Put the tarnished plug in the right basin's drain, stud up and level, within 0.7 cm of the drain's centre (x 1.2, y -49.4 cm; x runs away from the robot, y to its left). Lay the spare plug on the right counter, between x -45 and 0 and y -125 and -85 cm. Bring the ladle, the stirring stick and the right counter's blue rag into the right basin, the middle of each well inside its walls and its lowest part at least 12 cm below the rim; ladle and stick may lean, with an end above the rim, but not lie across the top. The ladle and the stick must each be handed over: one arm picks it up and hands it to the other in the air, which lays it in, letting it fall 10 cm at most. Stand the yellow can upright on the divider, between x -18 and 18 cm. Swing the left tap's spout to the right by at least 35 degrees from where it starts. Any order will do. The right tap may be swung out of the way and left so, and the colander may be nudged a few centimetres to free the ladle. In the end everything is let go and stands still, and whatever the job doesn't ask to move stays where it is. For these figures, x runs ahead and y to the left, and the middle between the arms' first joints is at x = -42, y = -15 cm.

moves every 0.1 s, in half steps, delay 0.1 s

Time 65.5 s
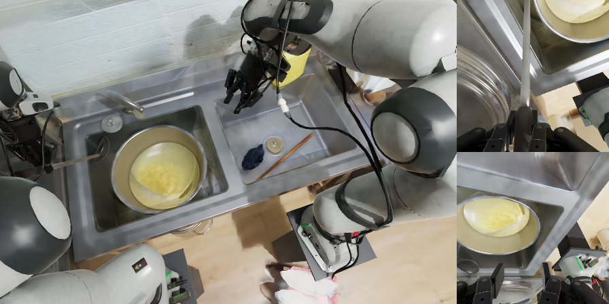C567 R503682366454577455559488420050e576577298 L372678312498588453599495486023e432577248

R484494516495506496500 L593394520507552523490
R487496512495504496500 L618412526510558525490
R488500509495502496500 L629422530510562527490
R494502504 L632430535512564525490
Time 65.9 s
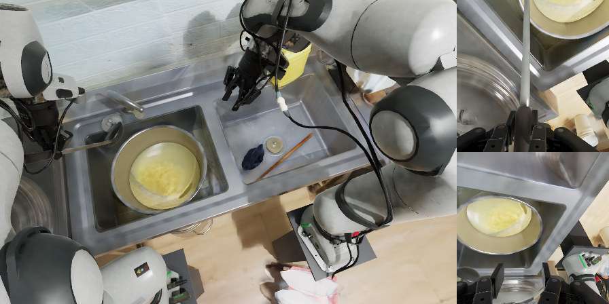C567 R501680368454577456556487418050e576577299 L389662317478589461593507464023e444576235

L630434541512566525490
R505500498 L628448553515566522490
R508498496 L628460564516568520490
R508496496 L629480575516570516490
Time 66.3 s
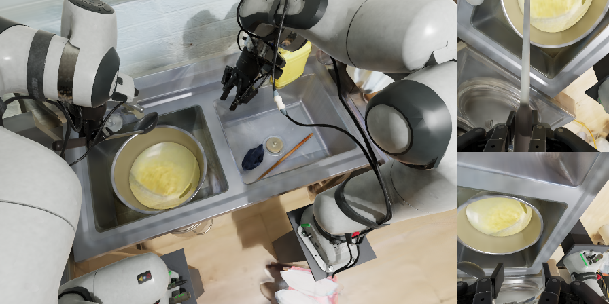C567 R500681369454576454556485418050e575578301 L414653323459588477576520438023e452578221

R508498496 L632496582516570514490
R506498496 L630514588515570512490
R506500496 L631526592514570509490
R506500496 L630534594513570507490
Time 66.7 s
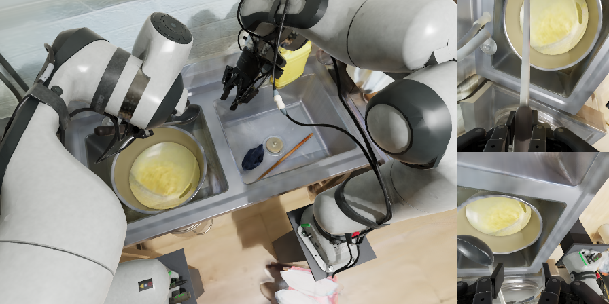C567 R500681369454576454556484419050e576578301 L438654333450587501550530419023e453580215

R505498498 L633540597513570507490
R505498498 L636544601511570504490
R503498497 L643548605509570503490
R503498497 L626544595508560503490
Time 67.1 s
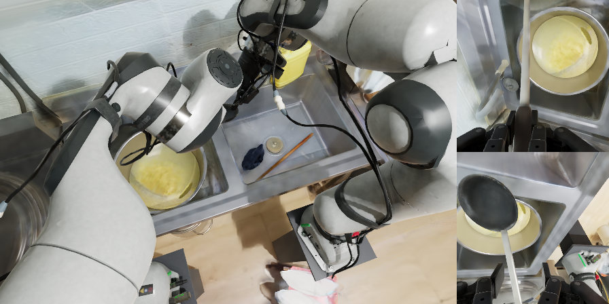C567 R500681369455576454556484419050e576578301 L459661343452584526519539410023e453580215

R503498497 L609538587504550501490
L570524567502532501490
L539510552500520500490
R501502496 L519498543498512499490
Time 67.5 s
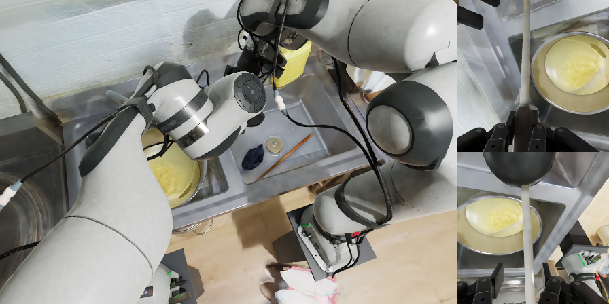C567 R501680369455577454556485419050e576578301 L474667351459582539499542409023e453579220

R501504496 L512490538500508500490
L511488536500508500490
L511488536500506500490
L510490533
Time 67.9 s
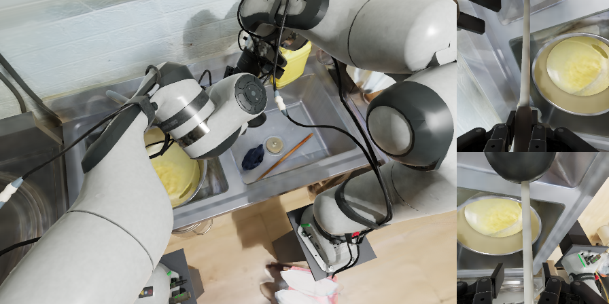C567 R501681368455576454556484419050e576577300 L474667352459582540496542409023e452578221

L508496526
L504500518
L499504508
L498502499
